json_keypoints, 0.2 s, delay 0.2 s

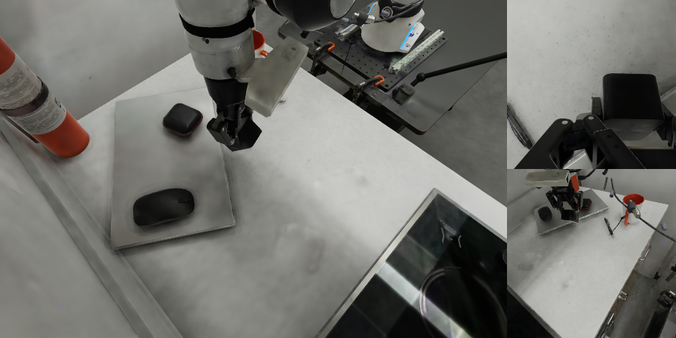R 668 63 86, -4 11 -99, 93 36 0, 48. Camera 861 312 530, -32 -35 -88, -74 67 0
{"arm": {"points": [672.3, 49.9, 205.0, 635.7, 50.3, 85.7, 699.6, 75.0, 85.8]}}

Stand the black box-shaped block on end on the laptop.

{"arm": {"points": [653.2, -1.8, 178.0, 605.5, 59.9, 84.0, 647.7, 76.2, 84.2]}}
